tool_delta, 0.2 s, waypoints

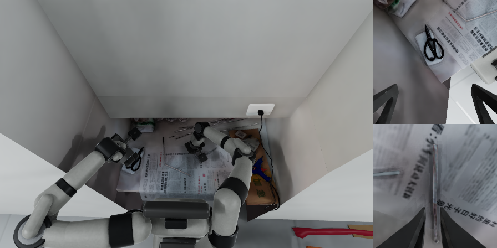R 27 1212 508, 1 100 0, -88 0 -47, 18. L -283 896 377, 1 95 31, 73 21 -66, 89. Camera 1241, -2 87 50, 100 2 0

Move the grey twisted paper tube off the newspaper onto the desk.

R500501506500500502501
